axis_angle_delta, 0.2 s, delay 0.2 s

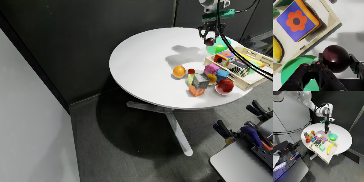R 679 -186 125, -17 -9 -98, 64 75 -18, 53. Camera 151 536 529, 65 -25 -71, -43 -90 -8

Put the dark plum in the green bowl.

position: 0.9 -2.6 1.1; rotation: 0.29 0.06 -0.96 17.1; gripper: 1.3
